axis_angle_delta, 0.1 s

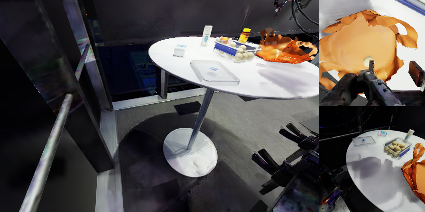R 602 -400 194, 2 -11 -99, 97 24 -1, 56. Camera 300 522 226, 63 -44 -64, -54 -84 4

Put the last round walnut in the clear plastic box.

position: -1.6 -3.1 -1.2; rotation: -0.28 -0.15 0.95 6.3; gripper: 5.7
